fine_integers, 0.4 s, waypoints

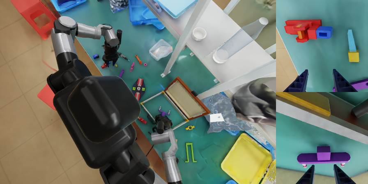R 301 -180 46, 36 21 -91, -51 86 0, 30. L 198 393 57, -32 -8 -94, 93 -18 -30, 39. Camera 118 -109 1044, 13 19 -97, 81 -58 0
30059,-17985,4560,-7116,26240,1606,3012,19804,39299,5708,-22650,-19058,4597,3914

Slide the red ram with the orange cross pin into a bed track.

30068,-17952,4592,-7093,26353,1607,2974,19039,40853,6057,-26746,-14097,4187,3986
